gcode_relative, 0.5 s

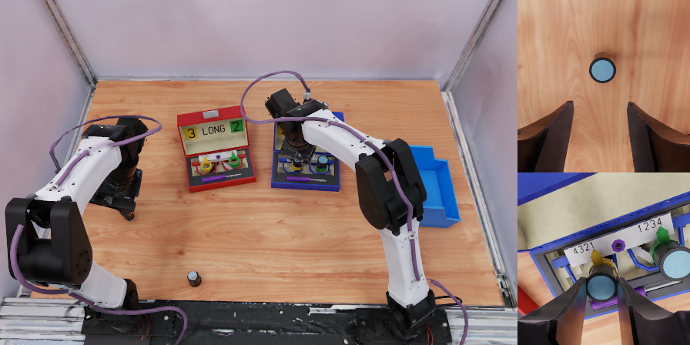R 409 -83 66, 44 -16 -88, -39 -92 -3, 29. L 252 333 102, 0 43 -90, 100 1 0, 50. Camera -184 -10 942, 53 3 -85, 3 -100 -2

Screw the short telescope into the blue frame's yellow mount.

T1 G91 G1 X-0.7 Y1.8 Z0.0 A0.0 B0.1 C-0.8 S55.9
